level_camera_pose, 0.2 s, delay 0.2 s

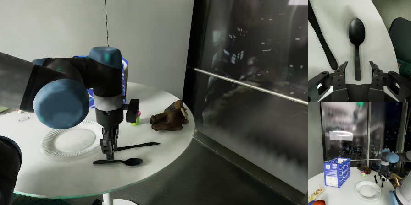R -111 380 441, 0 100 0, -2 0 -100, 40. Camera 438, 2 43 90, 100 -5 0
R472595360500600500498500400040

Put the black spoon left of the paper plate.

R473597361500600500498500400040
